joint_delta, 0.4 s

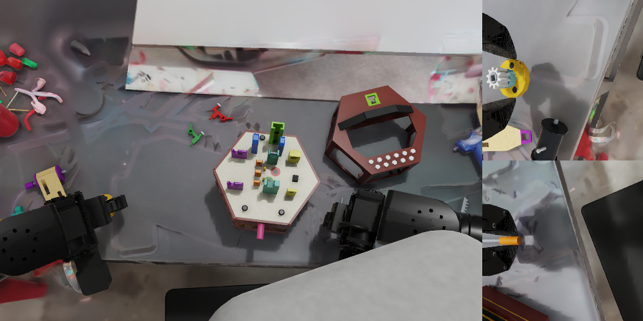R joints -44 -51 91 -115 53 6 70, 284 -162 13, 11 -4 -99, 34 94 0, 11. L joints -25 75 -64 -112 -68 -14 -49, 347 346 41, 32 8 -94, -25 97 0, 55. Camera 151 56 914, 31 -2 -95, -5 -100 0

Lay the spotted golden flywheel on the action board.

R500500500500500500500489 L444492505477424348552458
